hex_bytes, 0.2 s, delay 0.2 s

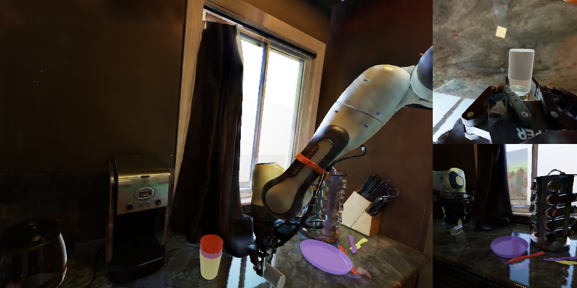R 194 439 530, 7 99 -9, -76 0 -65, 44. Camera 501, 1 8 100, 100 -9 0

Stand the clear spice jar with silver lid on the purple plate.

8547937FD8217F2723F3B
